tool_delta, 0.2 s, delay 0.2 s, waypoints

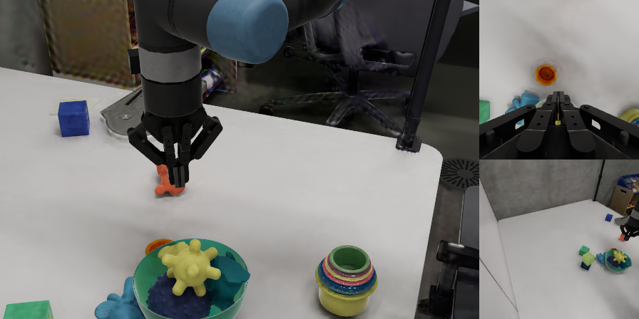R -85 484 694, 0 100 0, 97 0 26, 1. Camera 656, 0 55 83, 100 0 0

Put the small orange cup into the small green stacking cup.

R508472559500500500565
